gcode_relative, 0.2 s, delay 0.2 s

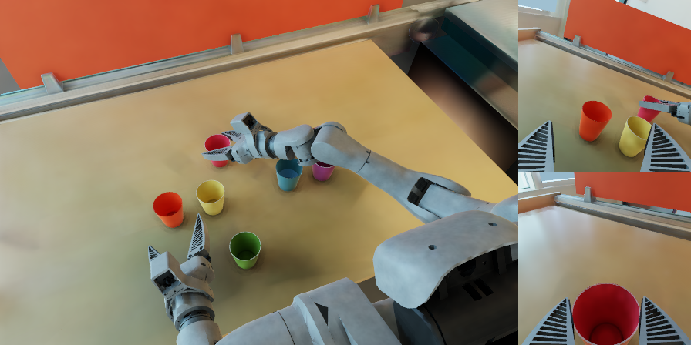R 666 94 78, 67 52 -53, 61 -79 0, 89. L 357 263 169, 93 1 -37, 13 -94 31, 119. Camera -57 209 903, 56 -20 -80, -34 -94 0

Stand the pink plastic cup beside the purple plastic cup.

T1 G91 G1 X2.7 Y-29.1 Z31.5 A0.0 B-0.1 C0.0 S48.6
T2 G91 G1 X0.0 Y0.0 Z0.0 A0.0 B0.0 C0.0 S118.9
